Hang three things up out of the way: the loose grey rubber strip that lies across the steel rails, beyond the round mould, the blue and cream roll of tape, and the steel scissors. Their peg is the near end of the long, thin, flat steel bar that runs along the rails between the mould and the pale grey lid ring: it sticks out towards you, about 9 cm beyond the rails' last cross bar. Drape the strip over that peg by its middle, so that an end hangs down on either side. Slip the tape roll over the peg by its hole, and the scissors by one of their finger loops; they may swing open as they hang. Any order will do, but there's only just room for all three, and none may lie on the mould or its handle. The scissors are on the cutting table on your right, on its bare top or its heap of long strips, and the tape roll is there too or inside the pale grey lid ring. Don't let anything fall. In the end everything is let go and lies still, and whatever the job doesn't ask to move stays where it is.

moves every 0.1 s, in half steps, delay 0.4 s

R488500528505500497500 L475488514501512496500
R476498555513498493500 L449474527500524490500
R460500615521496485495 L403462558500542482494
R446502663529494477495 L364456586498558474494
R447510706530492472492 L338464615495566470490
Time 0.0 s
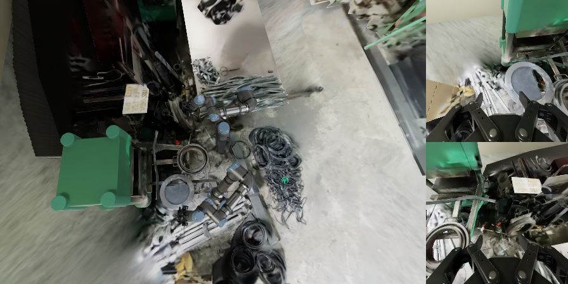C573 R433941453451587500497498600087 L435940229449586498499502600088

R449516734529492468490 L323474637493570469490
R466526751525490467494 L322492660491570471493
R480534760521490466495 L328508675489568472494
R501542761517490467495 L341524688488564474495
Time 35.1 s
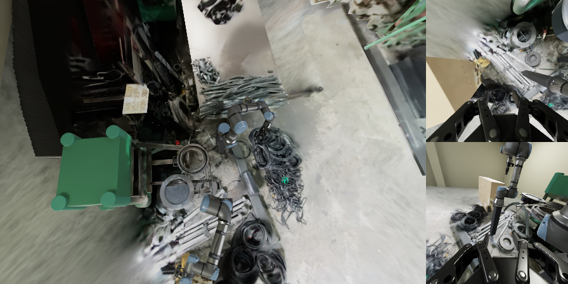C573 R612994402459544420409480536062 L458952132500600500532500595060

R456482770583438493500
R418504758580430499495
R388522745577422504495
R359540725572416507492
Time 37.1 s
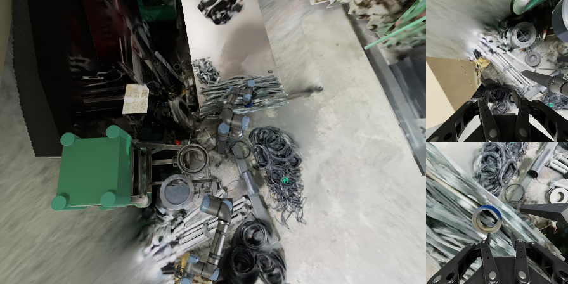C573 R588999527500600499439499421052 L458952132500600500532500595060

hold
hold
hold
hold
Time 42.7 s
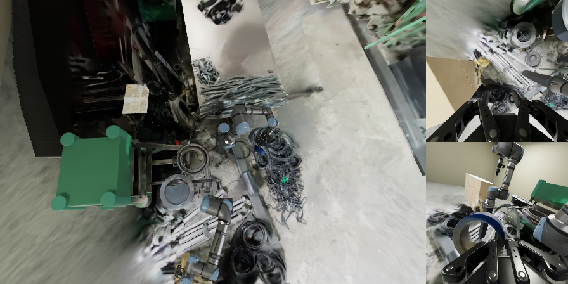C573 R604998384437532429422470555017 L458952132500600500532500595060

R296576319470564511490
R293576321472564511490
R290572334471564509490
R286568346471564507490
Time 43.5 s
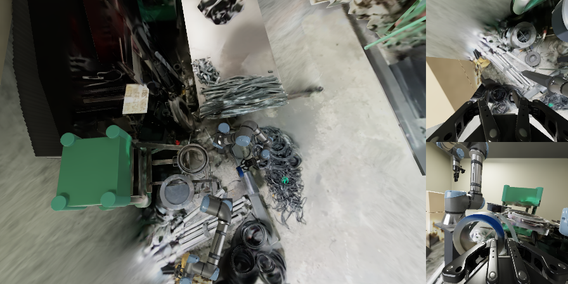C573 R560999337407505465464484592017 L458952132500600500532500595060

R381520469485528499490
R424510483490518500490
R457506492494510501490
R480502494
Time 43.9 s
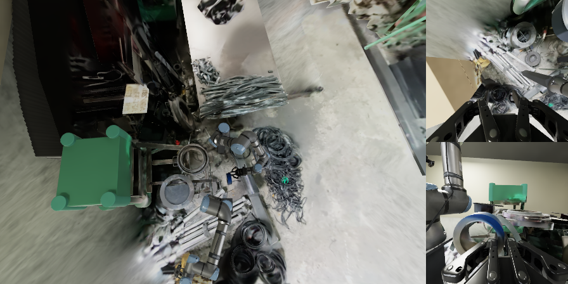C573 R535999324401500487487495599017 L458952132500600500532500595060

R491500496
R496500499
R498498499
hold
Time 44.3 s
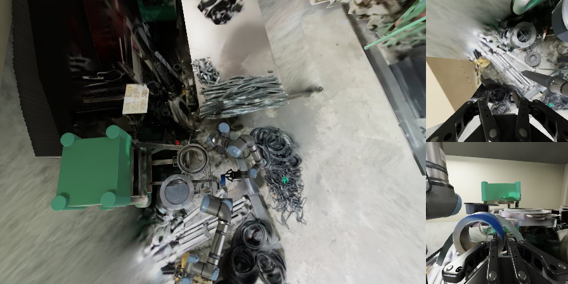C573 R524999321400500496496499600017 L458952132500600500532500595060

hold
hold
hold
R482500500
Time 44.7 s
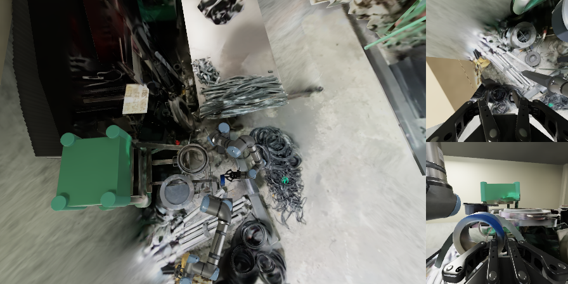C573 R523999321400499497497500600017 L458952132500600500532500595060

R461500499
R436502499
R418502499
R407504498
R403504499
R419514499
R438524500
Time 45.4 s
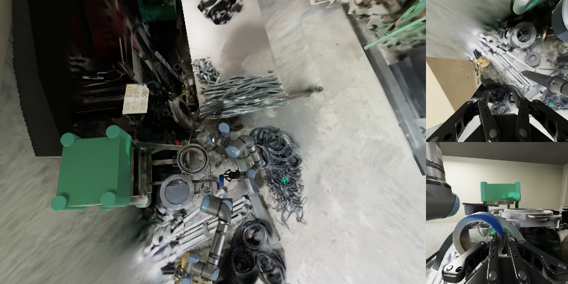C573 R519999320400499497497500600017 L458952132500600500532500595060

R459532500
R475540500
R486534501
R492524502
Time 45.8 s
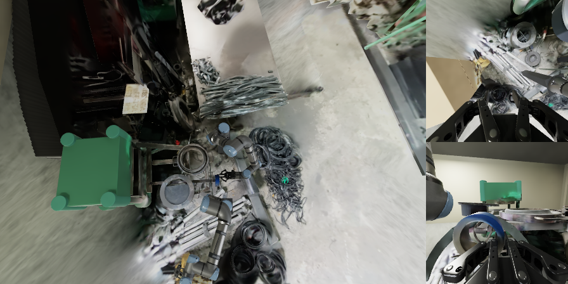C573 R509999320400499497497500600017 L458952132500600500532500595060

R496514501
R498508500
R498504500
hold
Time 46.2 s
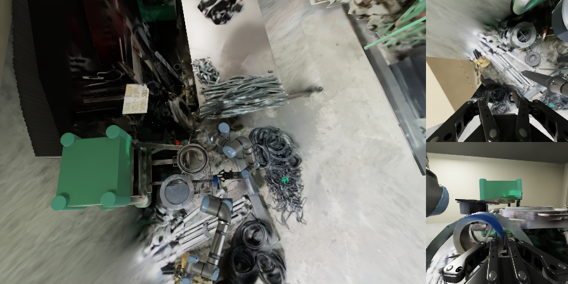C573 R505999320400499497497500600017 L458952132500600500532500595060

hold
hold
hold
hold
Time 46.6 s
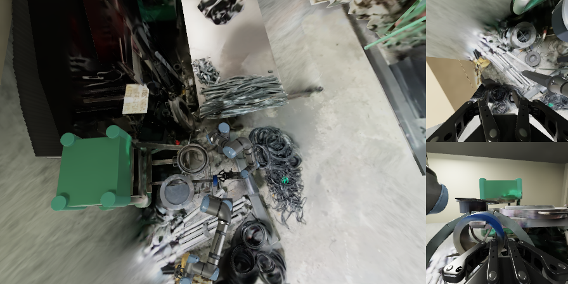C573 R505999320400499497497500600017 L458952132500600500532500595060

R500500500500500500523
R500500500500500500523
R500500500500500500523
R500500500500500500523
R500500500500500500516
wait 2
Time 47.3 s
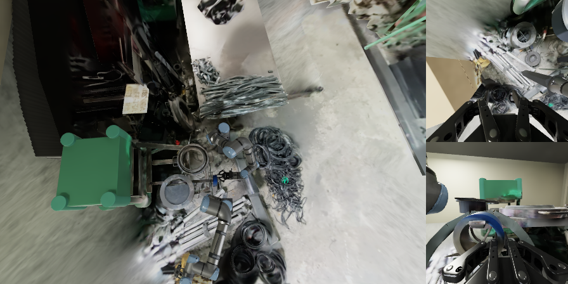C573 R504999320400499497497500600020 L458952132500600500532500595060

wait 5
R523500501
R546500501
R577500502500500500507
R601500502500500500507
R627500505500500500532
R647500504500500500532
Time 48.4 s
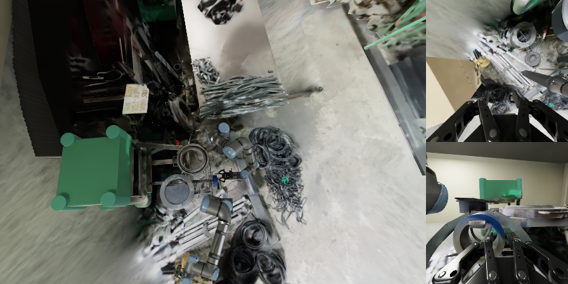C573 R505999320400499497497500600040 L458952132500600500532500595060

R643498505500500500540
R633498505500500500540
R597498503500500500526
R564500503500500500515
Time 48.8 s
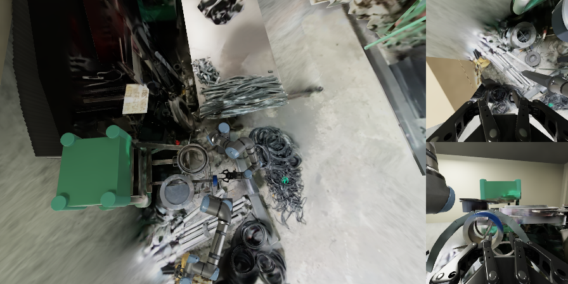C573 R516999320400499497497500600046 L458952132500600500532500595060

R535500502
R519500502
R509500502
R504500501
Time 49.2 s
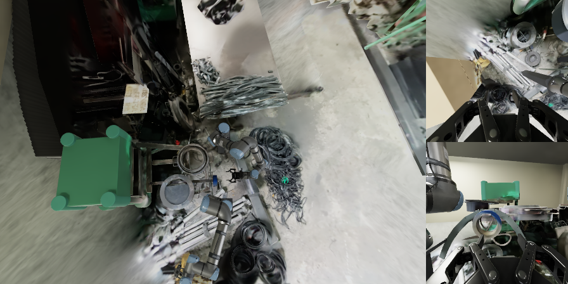C573 R531999321400499497497500600084 L458952132500600500532500595060

hold
hold
hold
hold
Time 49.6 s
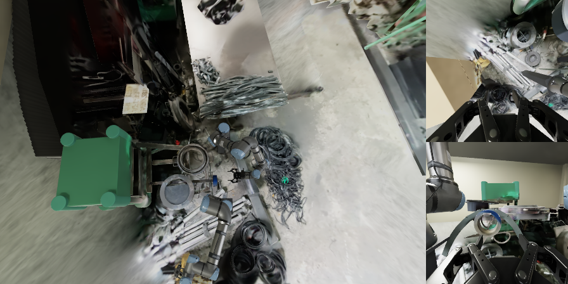C573 R534999321400499497497500600087 L458952132500600500532500595060

hold
hold
hold
hold
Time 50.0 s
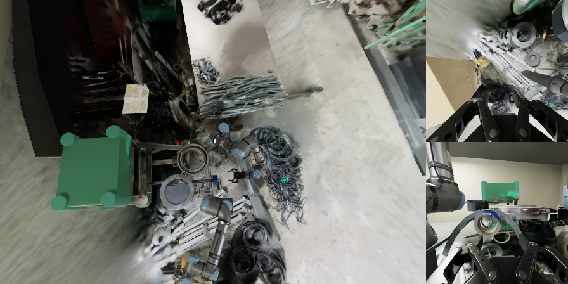C573 R535999321400499497497500600087 L458952132500600500532500595060

hold
hold
hold
hold
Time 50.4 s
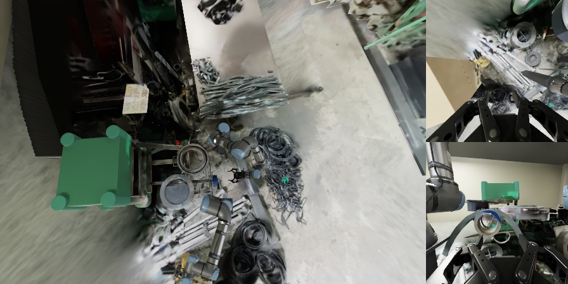C573 R535999321400499497497500600087 L458952132500600500532500595060

hold
hold
hold
hold
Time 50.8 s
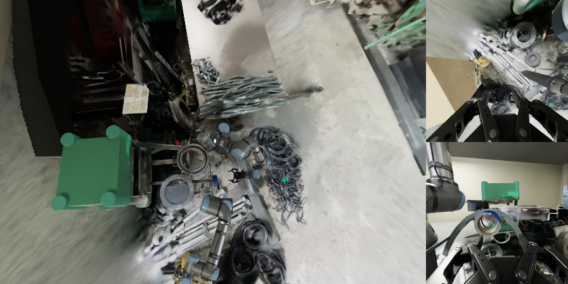C573 R534999321400499497497500600087 L458952132500600500532500595060

done
